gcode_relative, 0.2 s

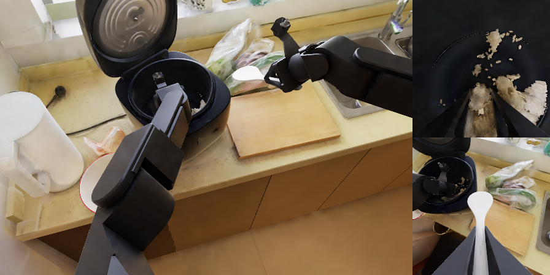R 556 -211 279, 57 30 -76, 41 -91 -6, 16. L 671 23 69, 39 0 -92, 13 -99 5, 38. Camera 113 71 773, 54 -15 -83, -27 -96 0

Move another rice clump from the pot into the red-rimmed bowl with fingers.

T1 G91 G1 X0.0 Y0.0 Z0.0 A0.0 B0.0 C0.0 S0.0
T2 G91 G1 X0.0 Y0.4 Z-0.7 A-0.2 B0.2 C0.2 S32.0
